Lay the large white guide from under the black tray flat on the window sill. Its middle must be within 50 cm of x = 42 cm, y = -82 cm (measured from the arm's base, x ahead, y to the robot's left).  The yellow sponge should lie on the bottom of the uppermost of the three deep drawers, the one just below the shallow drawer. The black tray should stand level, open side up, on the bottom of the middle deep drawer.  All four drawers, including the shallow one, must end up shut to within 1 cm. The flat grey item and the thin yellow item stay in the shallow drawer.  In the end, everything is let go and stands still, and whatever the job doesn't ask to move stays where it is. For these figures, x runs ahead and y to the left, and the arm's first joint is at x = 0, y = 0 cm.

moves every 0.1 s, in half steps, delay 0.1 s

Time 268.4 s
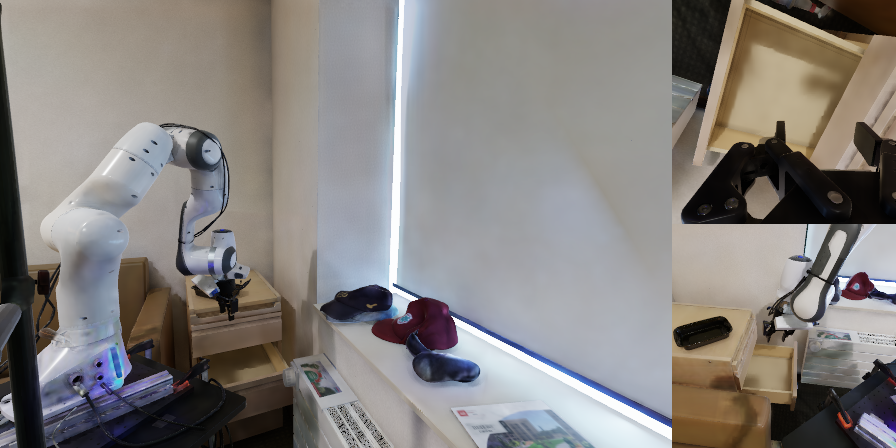C507 R393633564497598519433484573060e392479487

R418372581519602511493
R409398597517596511490
R400422610517590511495
R398452620513580509492e371512529
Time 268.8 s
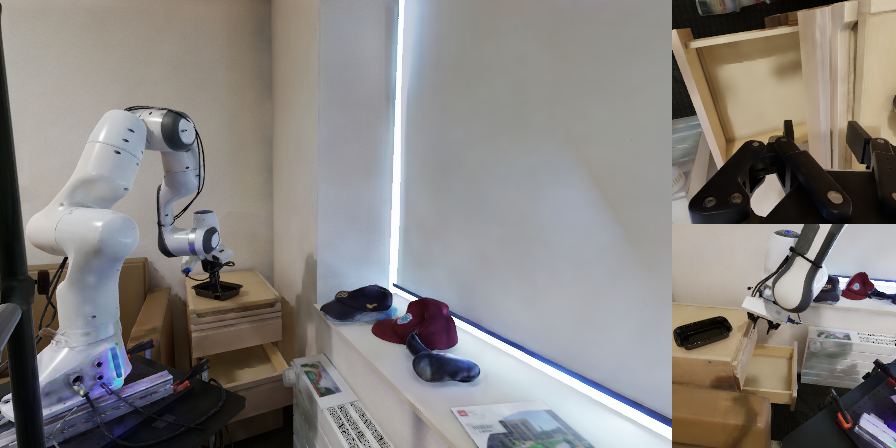C507 R381616574502596527476474594048e374470484

R401472632510572507500
R402488642510566507494
R402498650510564505500
R404508653510564505493
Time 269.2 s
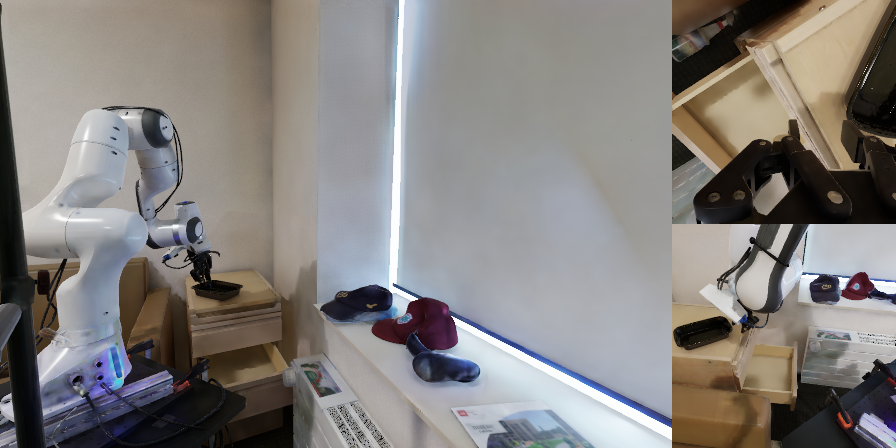C507 R364609587507595530511470595040e357470486

R404514657510562503500
R431514626508544502500
R459516592506528498500
R487514563504514496500
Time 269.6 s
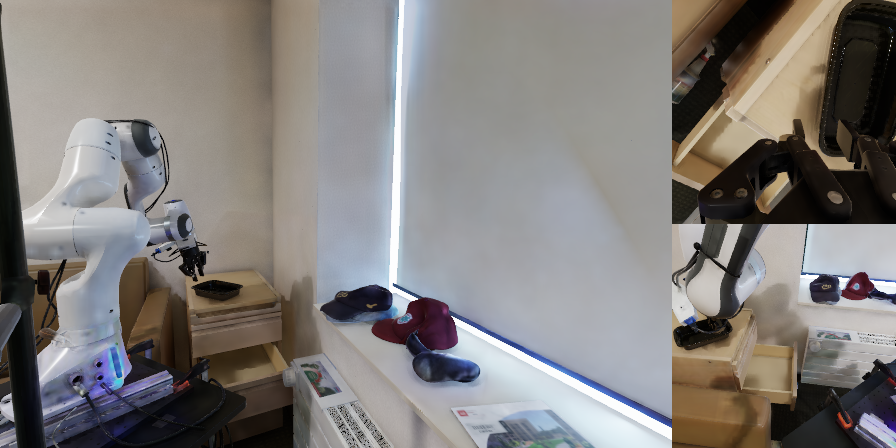C507 R351609602512595530536468588034e346477491

R502510544504510496500
R502504538504506498500
R494502534504504498500
R490500531
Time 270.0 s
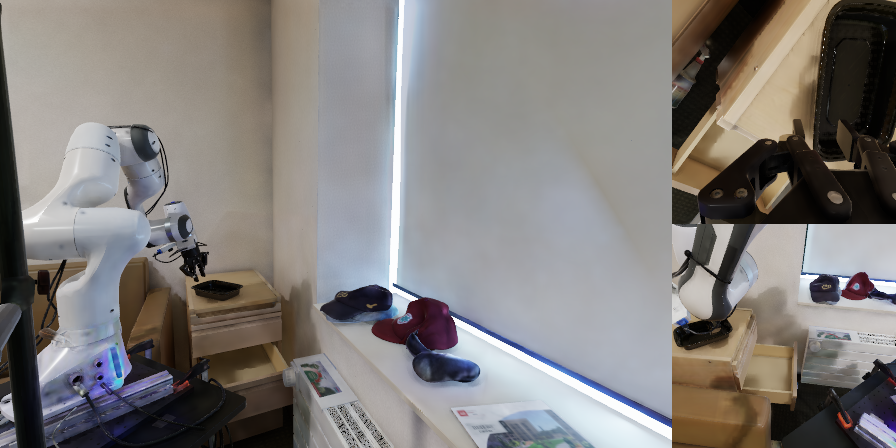C507 R352610605514595530539467586034e344480493

R489500525
R491500517
R496500508
hold
